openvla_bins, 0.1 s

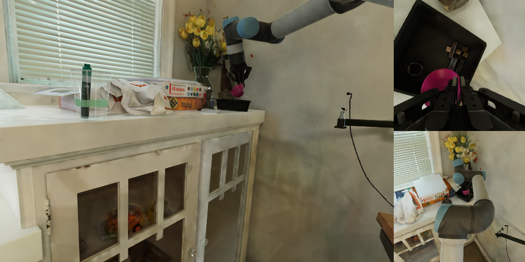R 218 -224 1078, 23 90 37, 94 -31 16, 4. Camera 466, 6 -98 -17

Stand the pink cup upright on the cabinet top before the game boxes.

120 130 108 133 121 137 1
